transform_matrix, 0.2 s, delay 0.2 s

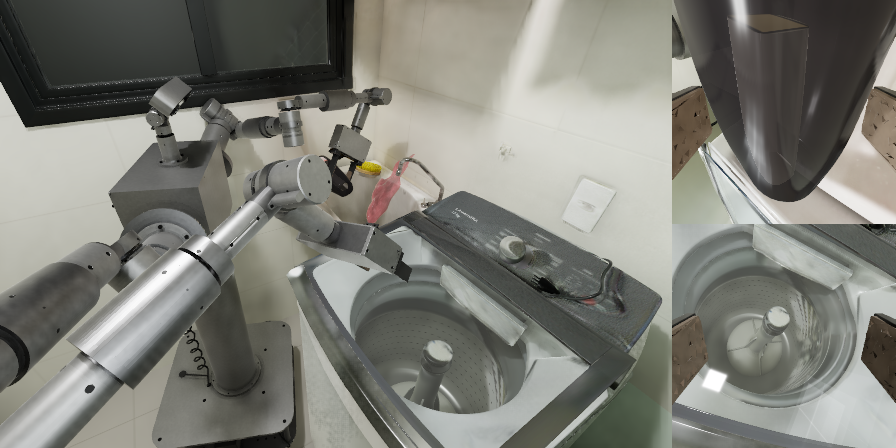R 400 -360 237, 64 24 -73, 61 -73 30, 78. L 405 245 129, -40 -44 -80, 75 34 -56, 78. Camera 248 -797 645, 11 82 -56, 99 -14 0
right matrix: 0.460 0.611 0.645 0.400 0.636 -0.733 0.241 -0.360 0.620 0.299 -0.726 0.237; gripper: 0.078
left matrix: -0.523 0.752 -0.402 0.405 0.830 0.343 -0.439 0.245 -0.192 -0.563 -0.804 0.129; gripper: 0.078

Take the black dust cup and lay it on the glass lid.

right matrix: 0.207 0.696 0.688 0.398 0.825 -0.502 0.259 -0.273 0.525 0.514 -0.678 0.253
left matrix: -0.522 0.752 -0.402 0.405 0.831 0.342 -0.439 0.245 -0.193 -0.563 -0.803 0.129; gripper: 0.037
